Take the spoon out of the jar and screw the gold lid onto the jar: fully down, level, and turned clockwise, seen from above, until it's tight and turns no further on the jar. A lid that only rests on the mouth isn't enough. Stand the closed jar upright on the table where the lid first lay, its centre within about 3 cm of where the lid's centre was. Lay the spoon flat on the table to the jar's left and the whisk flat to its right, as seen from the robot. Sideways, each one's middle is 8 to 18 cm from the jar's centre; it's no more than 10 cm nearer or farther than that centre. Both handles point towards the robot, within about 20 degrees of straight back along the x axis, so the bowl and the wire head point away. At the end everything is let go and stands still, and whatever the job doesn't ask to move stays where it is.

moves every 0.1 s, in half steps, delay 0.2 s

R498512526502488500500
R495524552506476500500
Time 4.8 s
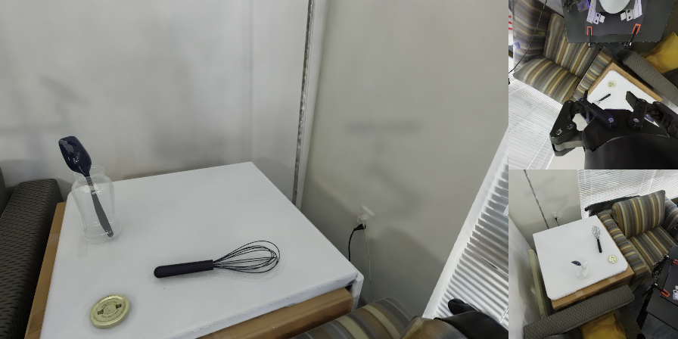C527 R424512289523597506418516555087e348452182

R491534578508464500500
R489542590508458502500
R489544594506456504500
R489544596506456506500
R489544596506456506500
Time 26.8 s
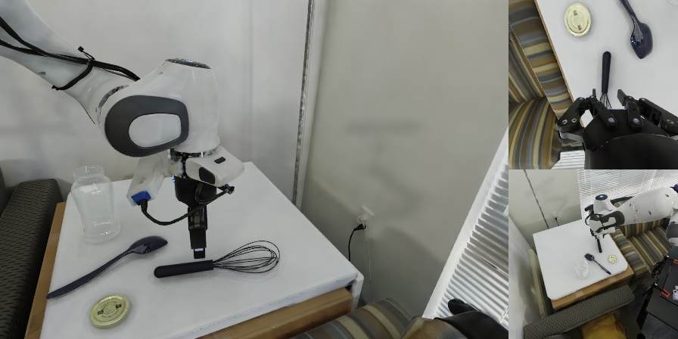C527 R478604368501600499483501599055e401479301

hold
R500526504
R498552508
R498572510
R498586510
R500574510
R502558512504502504500
R502538514506502504500
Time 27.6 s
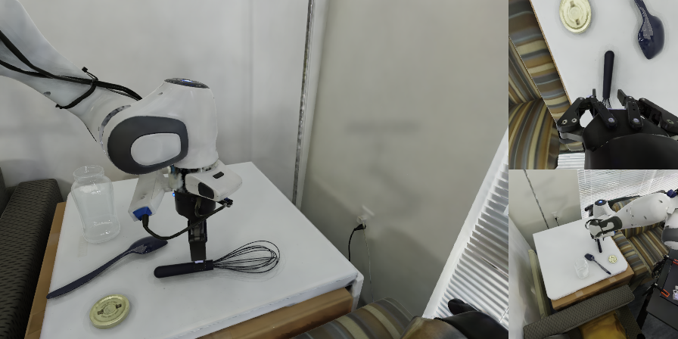C527 R477614367502600497483503598055e402483302

R500522516506502504500
R498512514506502504500
R496506514506502504500
R494502512506502504500
R494502512506502504500
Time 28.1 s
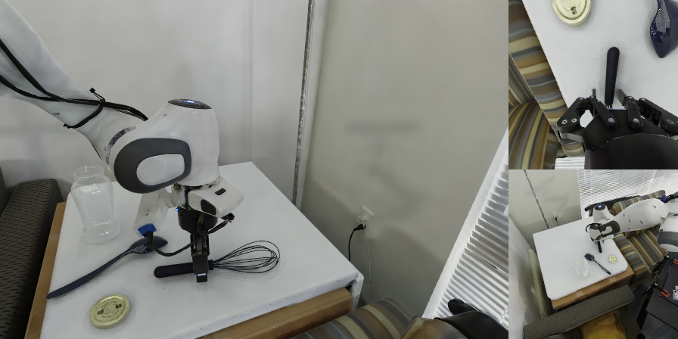C527 R478619368502600497483503598055e404488303

R494502510506502504460
R496502508504502504460
R498500504504500502460
R498500502502500502460
R498498500500498500469
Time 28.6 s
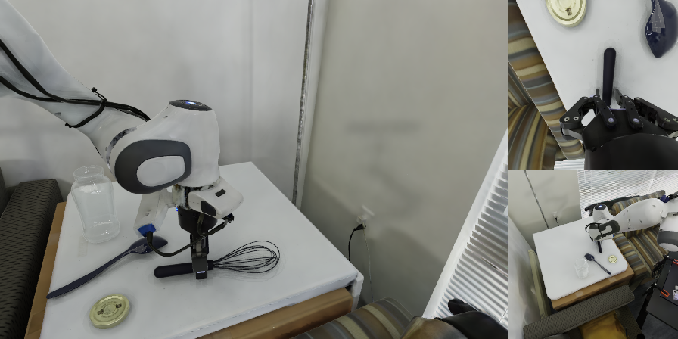C527 R478620369500600499484501599031e404488303

R498498500500498500478
R498498500500498500478
R498498498500498500478
hold
hold
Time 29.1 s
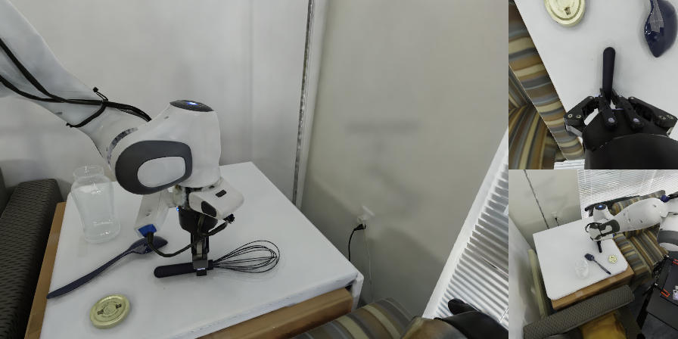C527 R478620369500600500484500599022e405488303

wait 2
R498478498
R498458498
R498440498
R498424494
R494438486
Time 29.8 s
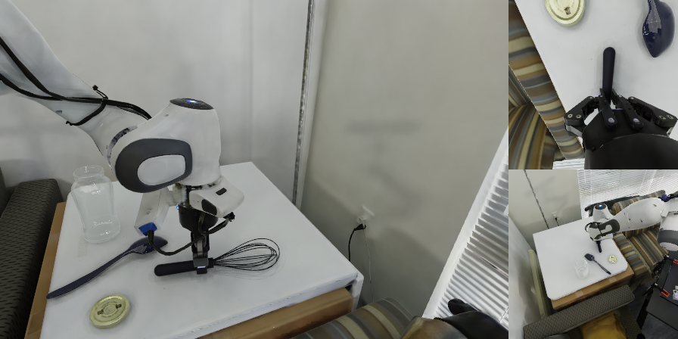C527 R478618370500600501484499599022e404488303

R490458478494500502490
R488478476492498502490
R488490474492498500490
R490492476492498500490
R492492478492500500490
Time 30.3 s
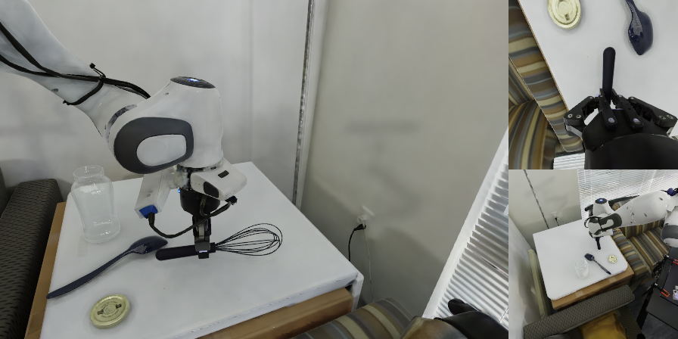C527 R479610372500600504484496599022e404483301

R494490482494500500490
R496490488
R498492494
R498496498
hold
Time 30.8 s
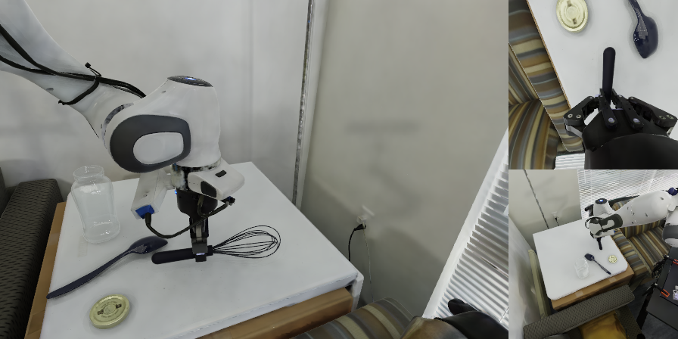C527 R478610369500600500482500598022e403481301

hold
hold
hold
R502502502
R502502502
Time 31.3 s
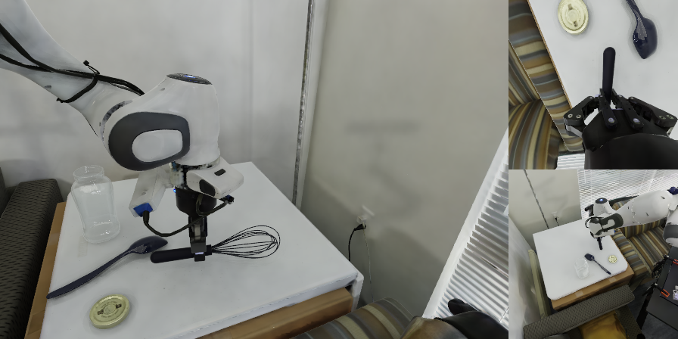C527 R477609369500600500484500599022e403481301

R502502502
R502502502
R502502502
R502502502
hold
hold
R502502502
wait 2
R494504478500484500490
R485506452500466500490
R475506430500452500490
R467502416502446500490
R459494410504444502490
R455488409504442504490
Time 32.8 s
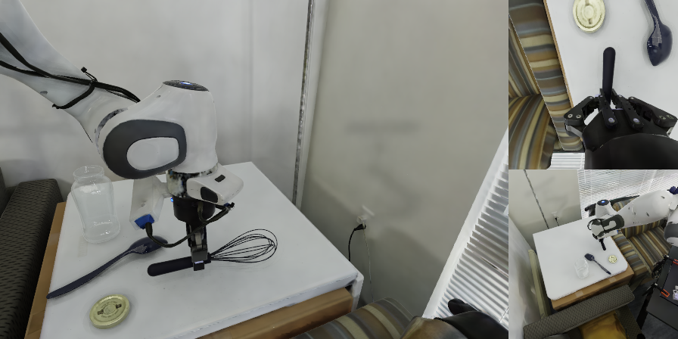C527 R477612363501600498470502595022e403479300

R455484409504442504490
R459482416506446504490
R465482432506458504490
R471496450506468502490
R478506466506478502490
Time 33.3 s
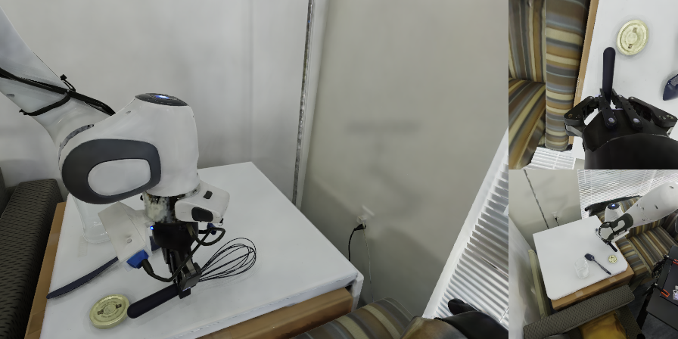C527 R471613348501600497440503580022e403470296

R484516478504482500490
R488518484504486500490
R494516488504488500490
R498512492504492500490
R502512494504494500490
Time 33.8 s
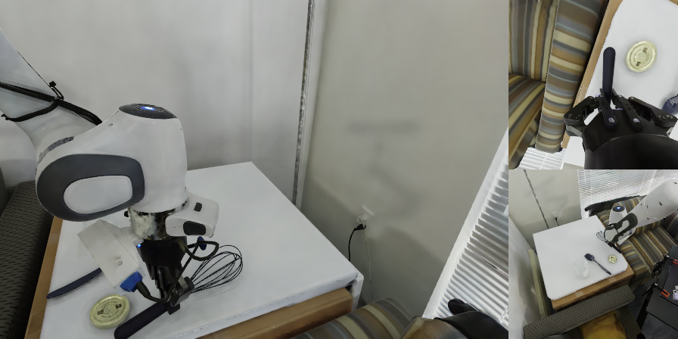C527 R468616343500600498431501573022e404468294

R504516496504496498490
R504520498504496498490
R504524498
R504520498
R506514500
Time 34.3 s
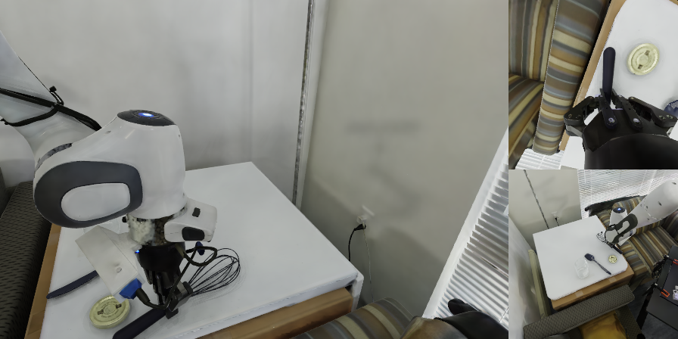C527 R467617342499600498431501572022e405468294

R508508502
R508504502
R508504504504496498490
R508504504
R506504502
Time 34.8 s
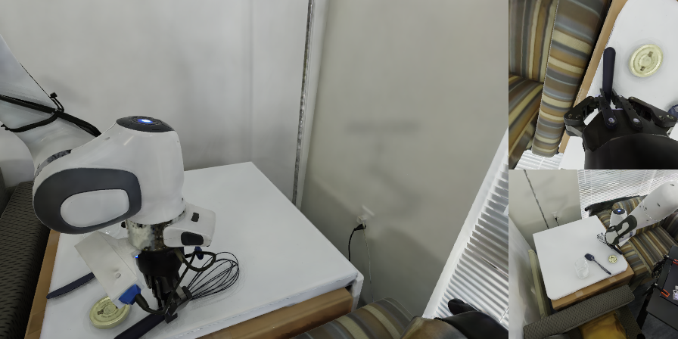C527 R467619342500600498430501572022e406469294

R504504500
hold
hold
hold
hold
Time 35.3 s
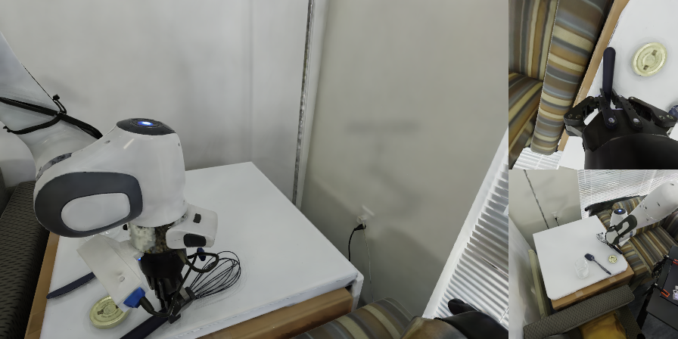C527 R468619342500600499429501570022e407469294

R498498502502502500525
R500494500500502500525
R500496500500500500525
R500496498500500500516
R494458498500492500507
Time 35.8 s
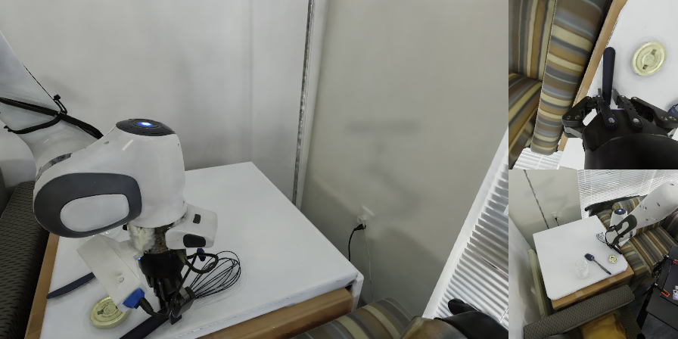C527 R468620342500600500429500571040e406469293

R488420498500484500500
R474420498500470502540
R458430492498458502540
R446454483496450502540
R438476479494446502530
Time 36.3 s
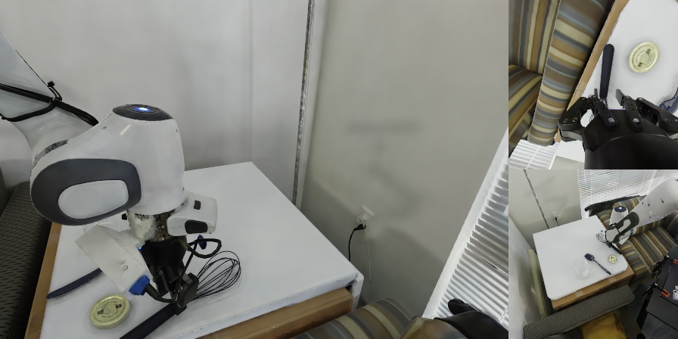C527 R468612345501600502422500562057e406465292

R440488479494444502520
R444492481496442500510
R450492483496442500500
R452490485498444500500
R454488485498444500500
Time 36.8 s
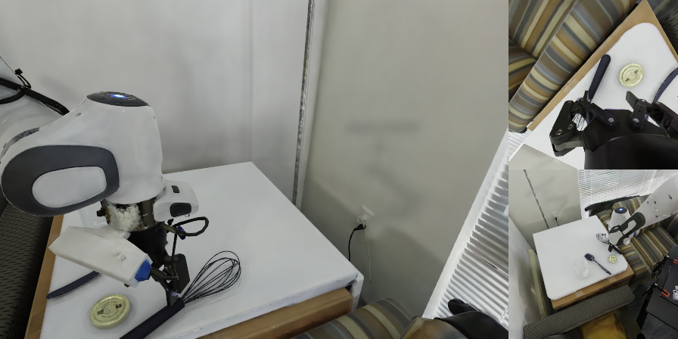C527 R458612344500600501405500532087e404461289

R456488485498444500500
R456488485498444500500
R456488485498444500500
R456488485498444500500
R456488485500444500500
